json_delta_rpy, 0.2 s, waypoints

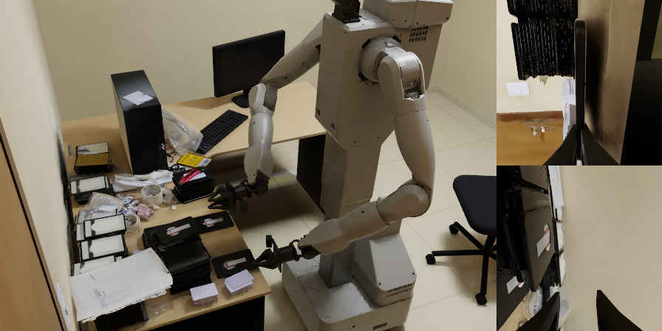R 626 65 174, 97 24 1, 1 -7 100, 30. L 523 264 14, 100 -3 -8, -8 1 -100, 3. Base. Head 0 50. Camera 1000 1489 1349, -28 -77 -56, -94 34 0

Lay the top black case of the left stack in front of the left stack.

{"right": {"position": {"x": 2.5, "y": 3.5, "z": -3.0}, "rotation": {"roll": -1.2, "pitch": -1.2, "yaw": 1.0}}, "left": {"position": {"x": -0.9, "y": -1.2, "z": -1.5}, "rotation": {"roll": -0.2, "pitch": 0.8, "yaw": -0.4}, "grip": 0.00}, "base": {"forward": -0.2, "left": 0.0, "turn_left": 0.0}, "head": {"pan": 0.0, "tilt": 0.1}}
